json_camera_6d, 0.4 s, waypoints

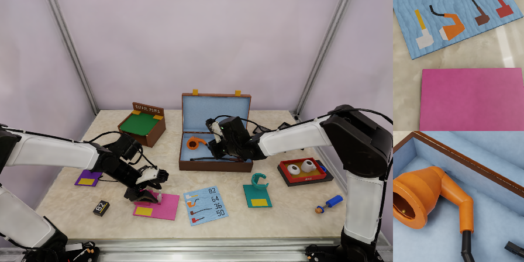R 66 56 784, -42 1 91, 83 -41 38, 30. L -137 212 652, 66 62 43, -12 64 -75, 45. Camera 638, 1 -76 -65
{"right": {"position": [0.066, 0.056, 0.784], "rotation": [-0.379, -0.911, -0.164, 0.826, -0.412, 0.384], "gripper": 0.030}, "left": {"position": [-0.137, 0.212, 0.652], "rotation": [0.744, -0.444, -0.499, -0.122, 0.645, -0.755], "gripper": 0.045}}

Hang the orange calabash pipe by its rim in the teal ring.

{"right": {"position": [0.066, 0.056, 0.785], "rotation": [-0.379, -0.911, -0.164, 0.826, -0.413, 0.384], "gripper": 0.026}, "left": {"position": [-0.174, 0.183, 0.635], "rotation": [0.763, -0.519, -0.386, -0.013, 0.585, -0.811], "gripper": 0.046}}
